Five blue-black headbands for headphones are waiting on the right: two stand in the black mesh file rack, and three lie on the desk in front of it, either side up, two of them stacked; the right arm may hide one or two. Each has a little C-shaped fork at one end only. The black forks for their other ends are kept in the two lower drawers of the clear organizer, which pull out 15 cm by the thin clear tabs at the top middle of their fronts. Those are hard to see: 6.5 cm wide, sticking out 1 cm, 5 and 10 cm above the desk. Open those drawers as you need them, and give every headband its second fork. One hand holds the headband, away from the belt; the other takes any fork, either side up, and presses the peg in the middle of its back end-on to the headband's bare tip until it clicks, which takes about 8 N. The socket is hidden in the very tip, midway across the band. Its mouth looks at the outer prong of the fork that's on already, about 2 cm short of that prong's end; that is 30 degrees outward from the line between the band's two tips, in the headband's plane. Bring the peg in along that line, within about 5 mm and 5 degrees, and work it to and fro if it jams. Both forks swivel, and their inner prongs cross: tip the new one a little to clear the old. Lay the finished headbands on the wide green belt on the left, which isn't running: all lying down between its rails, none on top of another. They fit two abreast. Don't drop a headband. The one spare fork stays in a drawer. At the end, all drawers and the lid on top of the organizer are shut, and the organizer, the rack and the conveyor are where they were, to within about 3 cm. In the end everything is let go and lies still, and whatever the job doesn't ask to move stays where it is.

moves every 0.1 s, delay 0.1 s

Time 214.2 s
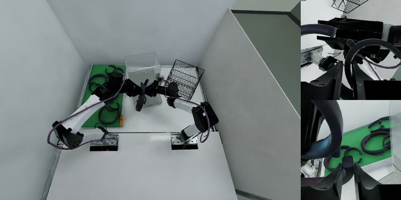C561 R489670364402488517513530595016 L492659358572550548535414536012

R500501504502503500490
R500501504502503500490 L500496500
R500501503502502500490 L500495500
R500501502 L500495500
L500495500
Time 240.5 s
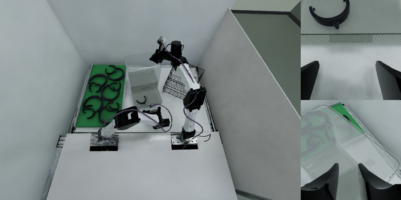C561 R503651424413520545547502588028 L505728353476532592597501525088

hold
hold
hold
L498501500
L498501499
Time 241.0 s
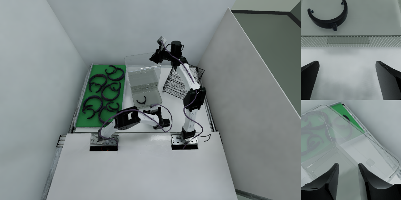C561 R503651424413520545547502588028 L506728354476531592597500525088

L498501499
L498501499
L498501499
L498501499
L498501499
L498501500
L498501499
L498501499
L498501500
L498501499
L498501499
R500504501502500501500 L498501499
R501507501504500501500 L498501500
R501519502501500500500
R501531502497500499500
R501542503491500497500
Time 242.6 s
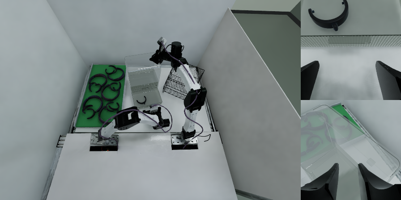C561 R504652424413519546547501588028 L505728353476531592597501525088

R502552501486501496500
R504574496477502493500 L503499507
R506601492467503489500 L506498514500501498500
R508620484459503487500 L505498524
R510640477451503485500 L502497532501501496500
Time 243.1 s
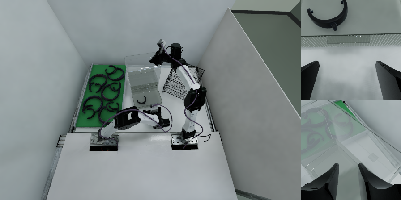C561 R504655424413520545547503588028 L505729355477531592597504523088

R510641474450502485500 L502493536501501495500
R510642471448501485500 L507489535502501493500
R510642471448502485500 L510487537502502492500
R510642471448502485500 L510488540502503493500
R510642472448502485500 L503490550503502494500
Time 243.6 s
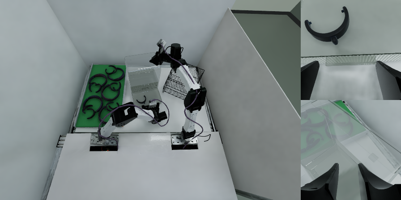C561 R504655423413520545546502589028 L501731365477533591597508522088

R511641472448502485500 L499492559503502494500
R511642472448503485500 L497491563504501494500
R510642472448502485500 L497488564504501493500
R510642472448502485500 L498487559505501494500
R511641472448503485500 L497490554505500494500
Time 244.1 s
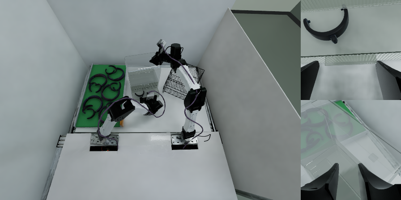C561 R504655423413520545546502589028 L496731385477535591597507522088

R511641472447503485500 L498492546505500495500
R511642472447503485500 L498494542505499496500
R507638461443499487500 L489494541506495496500
R502635450439496489500 L480493542507490496500
R499631443436493490500 L472494540508488496500
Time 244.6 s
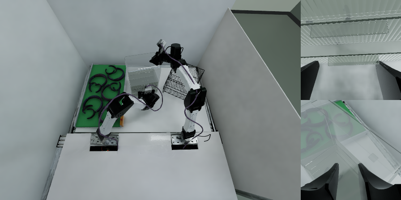C561 R504655423413520545546502589028 L491731396474534591597508524088

R497628436434491491500 L468495537508486496500
R499631446438493490500 L474493529508488496500
R502635459443497487500 L474493526507488495500
R509640476449503485500 L499491505506495494500
R516644490453508483500 L524489483505502493500
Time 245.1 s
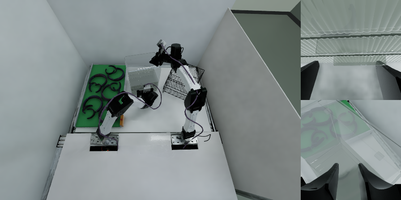C561 R503655421412521542544504590028 L490731398474534590596509525088

R515643489453508483500 L522489484505501493500
R515643488453507483500 L518489487505500494500
R513643487453507483500 L512488495505499494500
R513643487453507483500 L503487503505497494500
R513643486453507483500 L500486506505496494500
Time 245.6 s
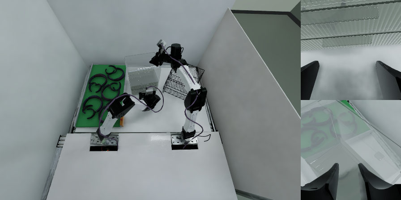C561 R503655421412521542544504590028 L495732392478535591597508521088

R513643487453507483500 L500486506506496494500
R513643487453507483500 L501486506505497494500
R513643487453507483500 L501487506504497495500
R513643487453507483500 L502490505503498496500
R514643487453507483500 L502494504503499497500
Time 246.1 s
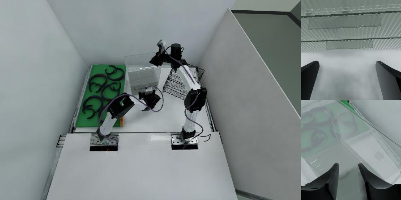C561 R503655421412521542544504590028 L494730393476533591597504524088

R514643487453507483500 L503497503
R514643487453507483500 L503498502
R513643487453507483500 L502500501
R513643487453507483500
R513643487453507483500
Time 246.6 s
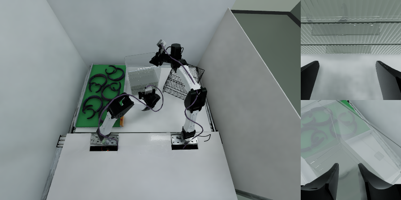C561 R503655421412521542544504590028 L495728394476531592597501525088

R513643487453507483500 L500502499
R513643487453507483500
R514643487453507483500 L500502499
R514643487453507483500 L500502499
R513643487453507483500
R513643487453507483500 L500502499
R513643487453507483500
R514643487453507483500 L500502500
R513643487453507483500
R513643487453507483500
R508605497468505489500 L499497492499499501500
R503566508483504494500 L498492484499498501500
R501539510492503497500 L501484474
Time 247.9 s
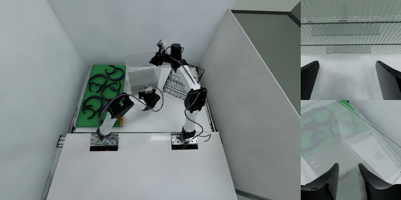C561 R503655421412521542544504590028 L494729394475532592597503525088

R498512512501502500500 L504474467
R499510511 L509470464
R500508511501502500500 L509471466501499498500
R501505509499502499500 L506480476
R502501508497501499500 L503488483500499500500
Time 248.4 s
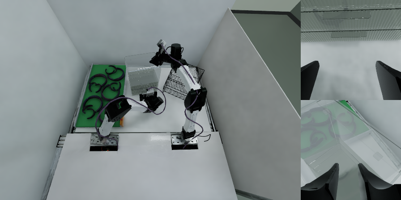C561 R504655422412520543544503590028 L498721383477532592597502524088

R507482501498499499500 L500493491
R513472494499497499500 L500494494
R532483486497497499511 L500493496
R551497482495497498511 L501492497
R559508481493499498516 L502492497
